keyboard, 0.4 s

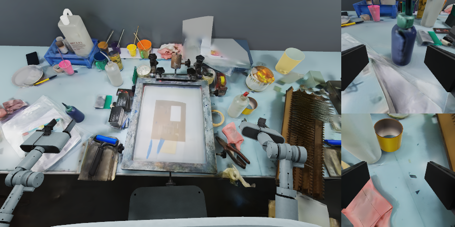R 421 721 343, 30 71 64, 93 -6 -37, 87. L -525 736 355, 3 42 91, 100 0 -3, 88. Base. Head -2 61. Camera 827, 1 87 49, 100 -1 0

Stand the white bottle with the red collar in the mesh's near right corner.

R> a21 r1 w12 i7 e8 l4
